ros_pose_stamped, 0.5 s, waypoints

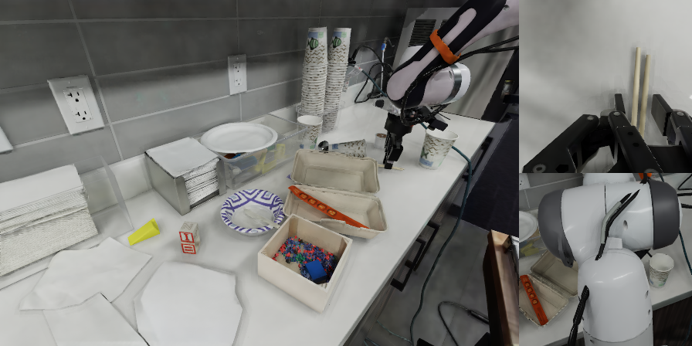R 412 -318 17, -1 0 -100, -28 96 0, 32. Camera 376 502 430, 46 -71 -54, -84 -55 0
pose: {position: {x: 0.4122, y: -0.3181, z: 0.0171}, orientation: {x: 0.142, y: -0.990, z: 0.002, w: 0.004}}
gripper: {position: 0.0320}

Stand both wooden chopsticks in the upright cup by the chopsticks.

pose: {position: {x: 0.4126, y: -0.3180, z: 0.0122}, orientation: {x: 0.143, y: -0.990, z: 0.002, w: 0.003}}
gripper: {position: 0.0325}
